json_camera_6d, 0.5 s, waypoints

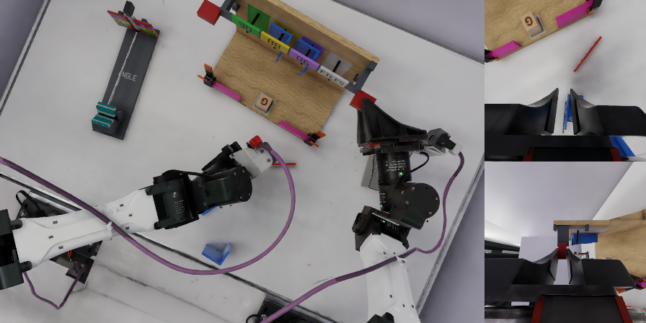R 231 -102 656, -8 -100 3, -1 3 100, 17. L -17 9 790, 47 -38 80, 61 80 2, 28. Camera 865, 0 -3 -100
{"right": {"position": [0.231, -0.102, 0.656], "rotation": [0.997, -0.082, 0.008, -0.006, 0.034, 0.999], "gripper": 0.017}, "left": {"position": [-0.017, 0.009, 0.790], "rotation": [0.642, -0.471, -0.604, 0.606, 0.795, 0.024], "gripper": 0.028}}

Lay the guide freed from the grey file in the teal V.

{"right": {"position": [0.231, -0.102, 0.656], "rotation": [0.996, -0.084, 0.008, -0.006, 0.031, 0.999], "gripper": 0.018}, "left": {"position": [-0.041, 0.041, 0.785], "rotation": [0.762, -0.505, -0.406, 0.542, 0.840, -0.029], "gripper": 0.034}}
